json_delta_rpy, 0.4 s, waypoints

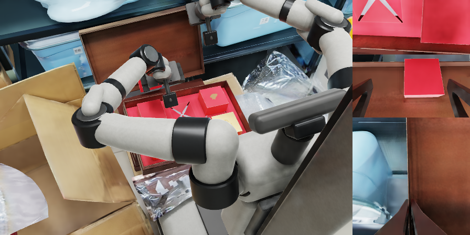R 619 -77 216, 55 -7 -83, 6 100 -4, 3. L 475 108 115, 34 -4 -94, 5 100 -2, 89. Camera -263 322 1082, 51 -19 -84, -34 -94 0

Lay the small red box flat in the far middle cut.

{"right": {"position": {"x": 0.0, "y": 0.6, "z": 0.0}, "rotation": {"roll": 0.0, "pitch": -0.1, "yaw": 0.0}, "grip": 0.00}, "left": {"position": {"x": 79.7, "y": 23.2, "z": -2.5}, "rotation": {"roll": -2.1, "pitch": -4.7, "yaw": -0.9}, "grip": 1.00}}
